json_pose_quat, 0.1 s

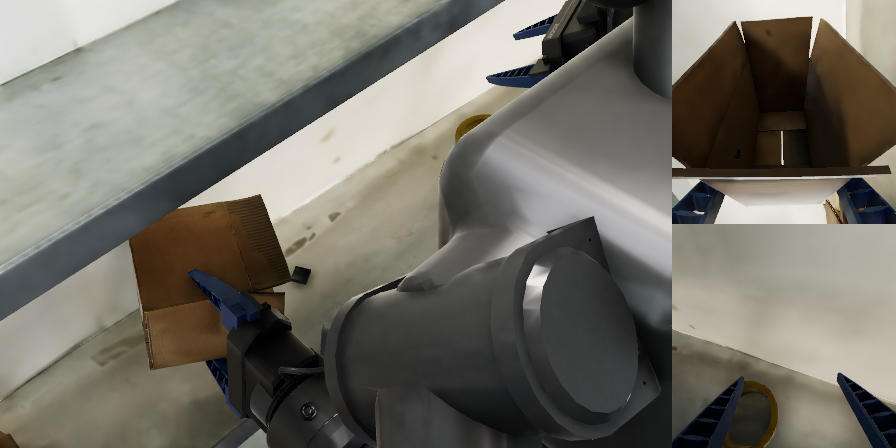R 337 -308 132, 77 26 -59, 33 -94 2, 92. L 281 226 141, 99 -3 -11, -10 16 -98, 82. Camera -123 416 788, 47 -43 -77, -67 -74 0
{"right": {"position": [0.337, -0.308, 0.132], "rotation": [0.068, -0.877, -0.154, -0.450], "gripper": 0.092}, "left": {"position": [0.281, 0.226, 0.141], "rotation": [0.502, -0.473, 0.574, -0.441], "gripper": 0.082}}

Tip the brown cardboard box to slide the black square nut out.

{"right": {"position": [0.330, -0.298, 0.130], "rotation": [0.079, -0.876, -0.182, -0.439], "gripper": 0.083}, "left": {"position": [0.282, 0.226, 0.143], "rotation": [0.419, -0.564, 0.484, -0.521], "gripper": 0.075}}
